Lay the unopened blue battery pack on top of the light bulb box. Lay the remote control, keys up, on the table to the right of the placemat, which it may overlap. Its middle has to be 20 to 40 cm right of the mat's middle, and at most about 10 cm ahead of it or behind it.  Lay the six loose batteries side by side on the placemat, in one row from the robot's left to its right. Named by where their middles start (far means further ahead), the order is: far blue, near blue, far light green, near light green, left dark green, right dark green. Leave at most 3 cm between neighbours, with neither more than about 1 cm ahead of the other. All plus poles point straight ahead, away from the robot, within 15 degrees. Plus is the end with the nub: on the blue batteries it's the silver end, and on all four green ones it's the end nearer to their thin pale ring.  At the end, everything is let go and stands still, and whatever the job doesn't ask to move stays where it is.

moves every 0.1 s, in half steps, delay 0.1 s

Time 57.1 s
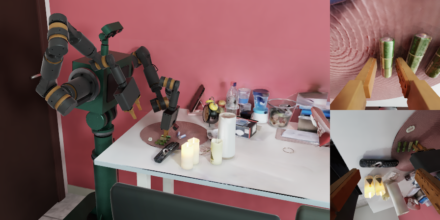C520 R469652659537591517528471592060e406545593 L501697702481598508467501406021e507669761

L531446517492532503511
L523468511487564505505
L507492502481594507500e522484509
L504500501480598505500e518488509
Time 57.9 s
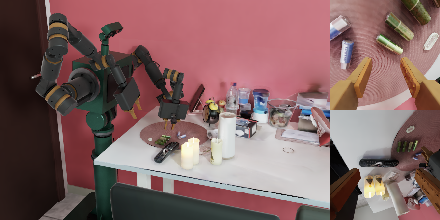C520 R469652659537591517528471592060e406545593 L505690704480598507405483472032e514662764

hold
hold
L506500504497504497500e501504504
L523504511493518492500e507510514
L541508519491534486500e513514525
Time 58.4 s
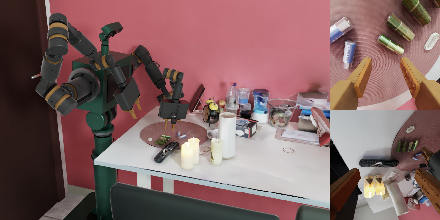C520 R469652659537591517528471592060e406545593 L509690706485599505402487483032e516664766

L552510526489540481500e516518533
L550508529489542481500e516520534
L541506526492536484500e513516530
L525502517497522491500e509510518
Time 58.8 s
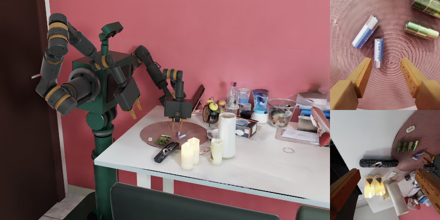C520 R469652659537591517528471592060e406545593 L518692711499600500401499512032e518666771

L509500507499508496500e502502506
hold
hold
hold
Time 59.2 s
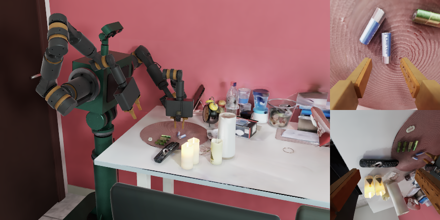C520 R469652659537591517528471592060e406545593 L519692711500600500401500515032e519667773

hold
L499510496
L498520494503498501500
L498524494
L499524496e476526493
L499522498e471530491
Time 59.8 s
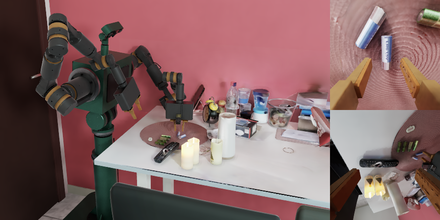C520 R469652659537591517528471592060e406545593 L519696711501600501401501514032e517669773

L495524498
L497518499
L498514501
L500510500e481516494
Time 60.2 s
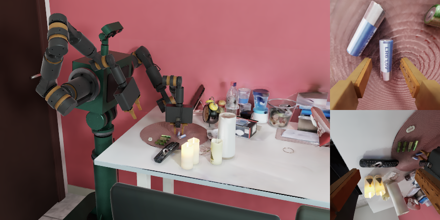C520 R469652659537591517528471592060e406545593 L519700710500600501401500514032e513674772

L500506500e477518489
L495504498500498500476
L497502499500500500476
L500500500500500500485
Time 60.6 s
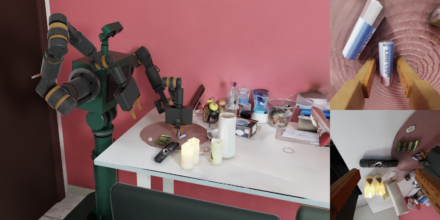C520 R469652659537591517528471592060e406545593 L519701710500600501401500513014e511676771

L502500499500500500494
L500500500500500500495
L500500500500500500495
L500482500
